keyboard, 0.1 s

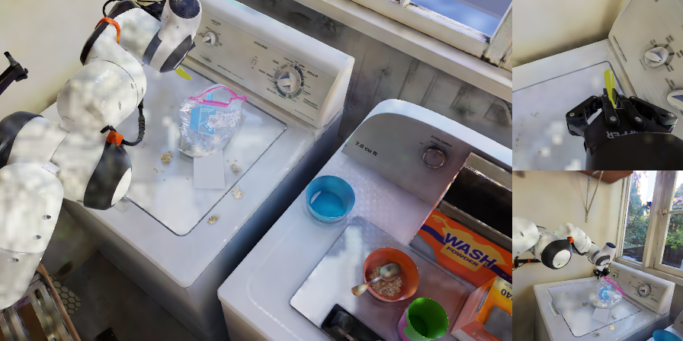R -254 860 949, -29 85 44, 85 2 52, 17. Camera 934, 0 84 54, 100 0 0

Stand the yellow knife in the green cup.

> a2 r16 s10 k2 q1 l2 x17
